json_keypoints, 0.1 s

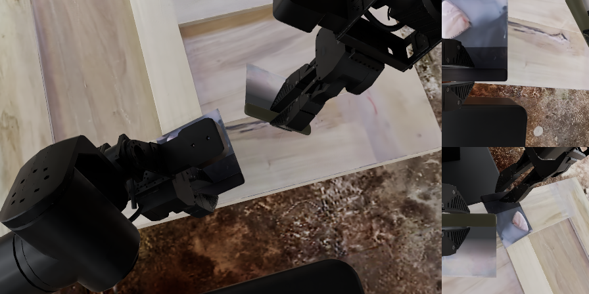R 365 -93 164, -10 46 -88, 91 -31 -26, 20. L 303 38 61, 2 -37 -93, -100 -9 2, 20. Camera 163 48 797, 27 -7 -96, -25 -97 0
{"right": {"points": [376.0, -148.2, 270.4, 346.3, -86.8, 169.7, 382.8, -99.1, 159.3]}, "left": {"points": [301.4, 82.8, 172.5, 283.4, 36.3, 61.5, 323.2, 40.1, 60.7]}}

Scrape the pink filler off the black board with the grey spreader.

{"right": {"points": [397.8, -186.8, 276.5, 378.7, -115.5, 181.3, 395.1, -123.9, 173.8]}, "left": {"points": [303.2, 34.3, 171.0, 295.2, -15.9, 61.9, 315.2, -14.4, 61.5]}}
